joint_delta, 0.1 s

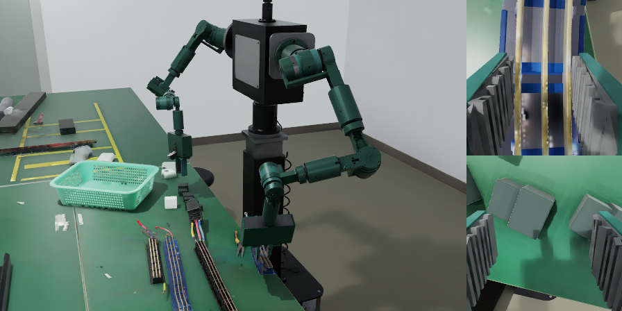R joints -59 72 30 -98 37 89 66, 296 -155 129, 1 13 -99, 16 -98 -13, 46. L joints 105 52 -88 -93 -64 75 91, 225 529 99, -9 -41 -91, -97 22 0, 28. Torso joints 55. Base. Camera 791 1724 907, -34 -88 -34, -93 36 0

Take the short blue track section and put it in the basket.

R561508451532549442394499 L500500500500500500500488 B500500500
